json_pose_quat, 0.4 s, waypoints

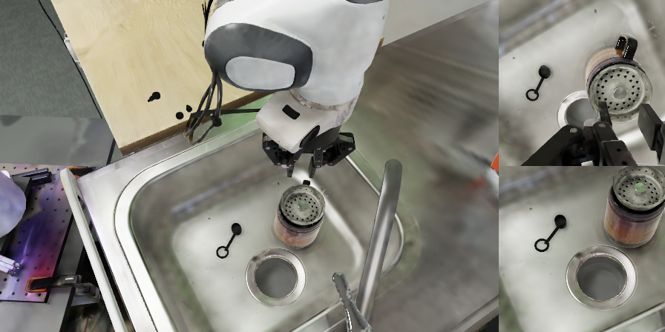R 619 19 65, -2 3 -100, 100 4 -2, 31. Camera 550 -322 610, -2 53 -85, 100 5 0
{"arm": {"position": [0.619, 0.019, 0.065], "rotation": [0.018, -0.691, -0.722, -0.001], "gripper": 0.031}}

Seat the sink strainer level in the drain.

{"arm": {"position": [0.633, 0.006, -0.019], "rotation": [0.004, -0.688, -0.726, 0.000], "gripper": 0.032}}
